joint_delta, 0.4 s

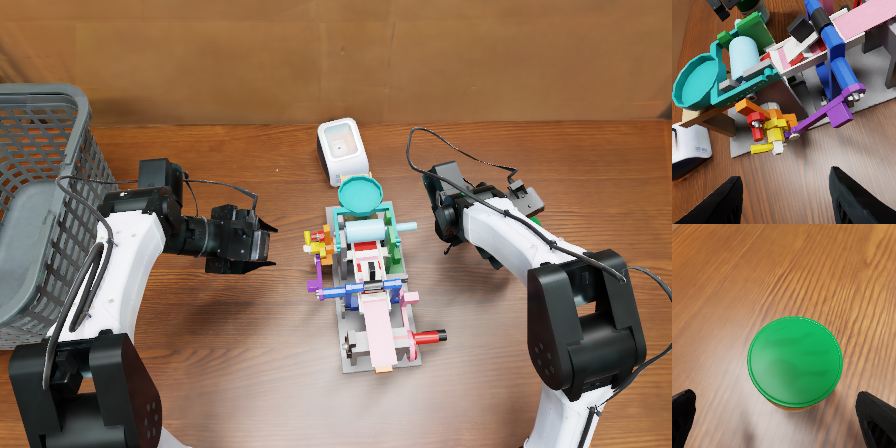R joints 14 117 80 -44 49 78, 429 -278 99, 32 -70 -64, -93 -38 -4, 95. L joints 6 100 78 -61 53 107, 349 147 194, 15 -79 -60, -93 9 -36, 48. Camera 20 36 866, 48 0 -88, -2 -100 -1

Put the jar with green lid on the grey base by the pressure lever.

R460517471560490447501 L500500500500500500499
